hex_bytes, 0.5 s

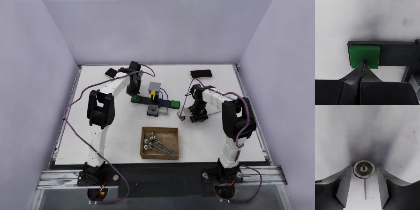R 244 911 487, -6 100 -6, -31 4 95, 46. L -142 884 623, 5 95 30, 99 0 -17, 0. Camera 926, 0 85 53, 100 0 0

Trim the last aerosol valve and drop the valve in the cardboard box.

80C7FC806800800800846800800800800800800FFF
